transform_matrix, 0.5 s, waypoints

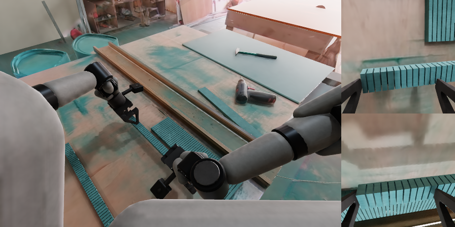R 315 13 59, 29 -7 -95, 70 69 16, 90. L 543 224 73, 8 -33 -94, -76 -63 16, 90. Base. Camera 66 58 585, 70 0 -72, 1 -100 1
right matrix: -0.646 0.704 0.294 0.315 0.719 0.691 -0.073 0.013 -0.255 0.164 -0.953 0.059; gripper: 0.090
left matrix: 0.646 -0.759 0.081 0.543 -0.701 -0.632 -0.329 0.224 0.301 0.156 -0.941 0.073; gripper: 0.090
base: 0.000 0.000 0.000

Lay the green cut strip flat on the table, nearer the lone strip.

right matrix: -0.657 0.696 0.290 0.307 0.710 0.700 -0.073 0.057 -0.254 0.158 -0.954 0.057; gripper: 0.089
left matrix: 0.647 -0.758 0.078 0.535 -0.700 -0.631 -0.335 0.268 0.303 0.162 -0.939 0.073
base: 0.000 0.000 0.001
